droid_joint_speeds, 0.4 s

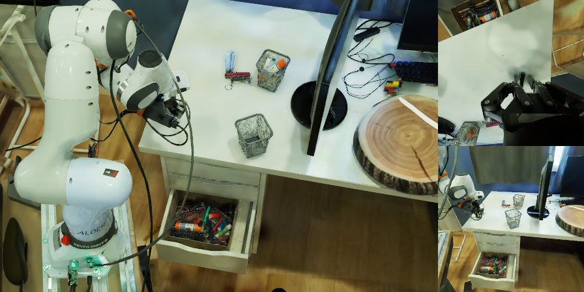R joints 73 39 -5 -132 38 181 -17, 262 458 13, 12 14 -98, -76 65 0, 34. Camera 183 -659 1476, 12 55 -83, 98 -21 0

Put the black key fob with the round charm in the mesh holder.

[0.01, -0.02, -0.01, -0.02, 0.01, 0.00, 0.00, 1.00]
